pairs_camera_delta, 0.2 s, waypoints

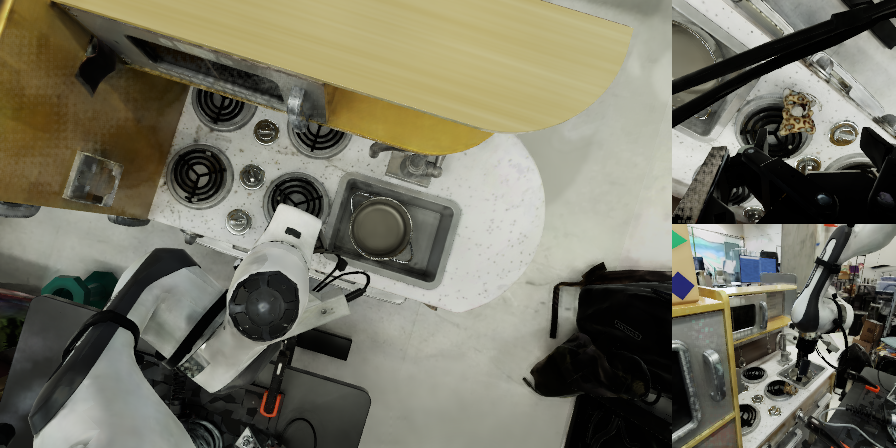R -93 41 767, -7 -11 99, -93 35 -3, 84. Camera 887, 0 -4 -100

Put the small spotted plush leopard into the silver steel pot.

position x=+3 y=-6 z=+0 rotation rx=+1.0 ry=+0.0 rz=+0.0
